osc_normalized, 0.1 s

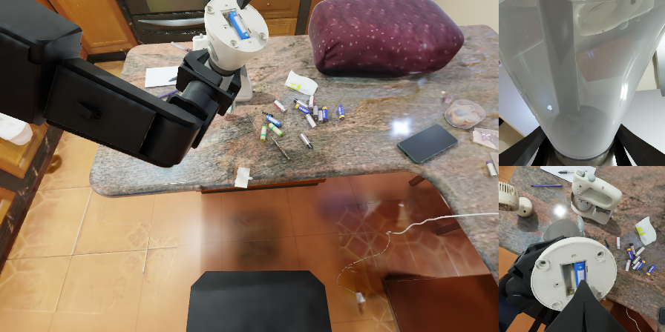R 595 38 358, 33 21 -92, 51 -86 -1, 0. L 609 77 246, 93 -37 6, 32 85 43, 58. Base. Camera 217 26 520, 49 1 -87, -1 -100 -1

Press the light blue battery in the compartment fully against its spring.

[0.004, 0.003, 0.002, 0.004, -0.007, 0.000, 1.00, 0.000, 0.000, 0.000, 0.000, 0.000, 0.000, 0.64, 0.000, 0.000, 0.000]
